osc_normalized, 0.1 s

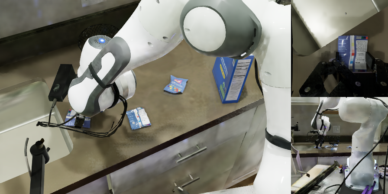R 429 461 9, 8 31 -95, 97 -24 1, 63. Camera -243 352 824, 66 -11 -74, -16 -99 0

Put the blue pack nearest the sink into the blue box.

[0.005, -0.110, 0.072, -0.081, 0.025, 0.003, 0.49]
